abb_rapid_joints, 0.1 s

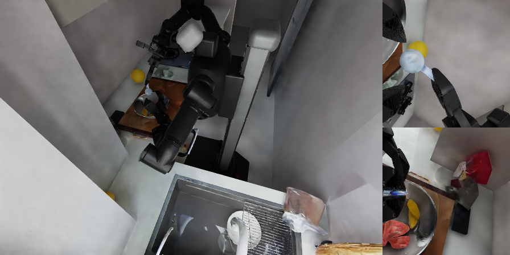R joints 57 -126 -65 -129 -154 21 -32, 390 -4 478, 28 56 -77, 41 -80 -44, 5. L joints 139 106 82 -136 64 -36 13, 347 36 430, 67 -74 0, -65 -59 48, 67. Camera -134 786 1182, 18 -60 -78, -96 -28 0
T_ROB_R: MoveAbsJ [57.1,-126.1,-64.6,-128.6,-154.5,21.3,-32.0], vmax, fine, tool0;
T_ROB_R: g_MoveTo 5.2;
T_ROB_L: MoveAbsJ [139.3,106.3,82.1,-135.5,64.0,-36.1,13.2], vmax, fine, tool0;
T_ROB_L: g_MoveTo 67.2;

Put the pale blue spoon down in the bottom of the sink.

T_ROB_R: g_MoveTo 0.0;
T_ROB_L: MoveAbsJ [137.2,110.5,83.7,-131.6,63.9,-34.2,13.2], vmax, fine, tool0;
T_ROB_L: g_MoveTo 58.7;
